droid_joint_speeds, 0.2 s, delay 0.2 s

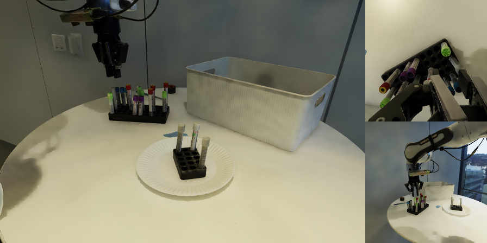R joints 8 2 7 -108 -6 107 30, 542 118 146, -4 -9 -100, 24 97 -10, 30. Camera -57 -355 346, 83 34 -44, 39 -92 3

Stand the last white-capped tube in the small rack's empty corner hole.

[0.03, 0.05, 0.01, 0.01, -0.01, 0.06, 0.03, 0.66]
